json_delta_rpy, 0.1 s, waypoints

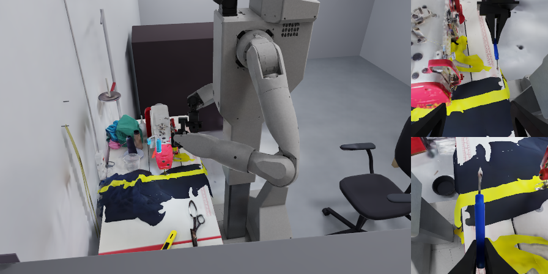R 230 -139 144, 9 73 -68, 99 -13 -1, 8. L 306 67 279, -12 -79 -60, -99 15 0, 65. Base. Camera 424 1340 1170, -14 -81 -56, -98 17 0

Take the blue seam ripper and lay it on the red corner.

{"right": {"position": {"x": 5.2, "y": 29.5, "z": 0.0}, "rotation": {"roll": 0.1, "pitch": -0.6, "yaw": 2.0}, "grip": 0.00}, "left": {"position": {"x": -29.5, "y": 5.2, "z": -30.0}, "grip": 0.73}, "base": {"forward": 0.0, "left": 0.0, "turn_left": 0.1}}
